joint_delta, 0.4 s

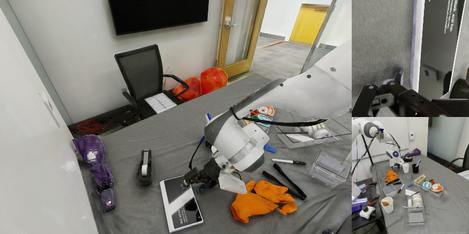R joints 13 48 20 -105 95 164 -52, 568 384 36, 22 65 -73, 23 69 68, 87. Camera 307 606 660, 66 -43 -61, -56 -82 -3

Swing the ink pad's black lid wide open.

R499489502491477487516500
